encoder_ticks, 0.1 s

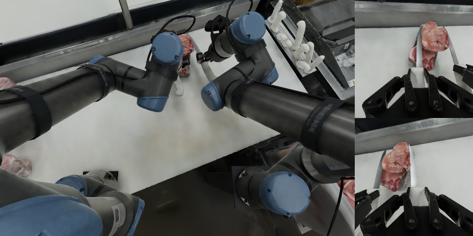R joints -55 -96 -128 -24 88 20, 509 -129 114, 34 18 -92, 25 -96 -10, 44. L joints -111 -98 -125 -25 97 -36, 463 14 114, 39 -2 -92, 23 -97 12, 40. Camera 70 8 749, 28 -2 -96, -2 -100 2
1420,959,593,1780,3046,2273,44,781,928,628,1764,3155,1641,40

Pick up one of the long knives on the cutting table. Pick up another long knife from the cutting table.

1434,937,592,1808,3054,2261,4,794,933,605,1781,3158,1631,0
